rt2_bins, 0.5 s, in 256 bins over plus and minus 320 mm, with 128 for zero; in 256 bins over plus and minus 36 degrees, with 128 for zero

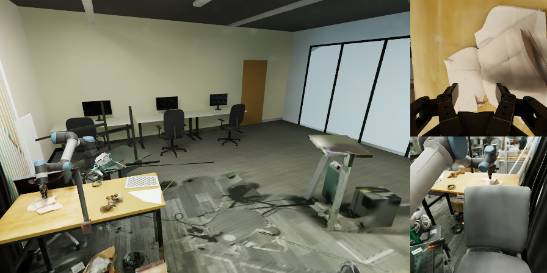R 733 603 65, 25 47 -85, -40 -75 -53, 55. Camera 1218 2457 1076, -80 -50 -33, -53 85 0

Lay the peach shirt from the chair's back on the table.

0 127 126 138 128 128 128 90
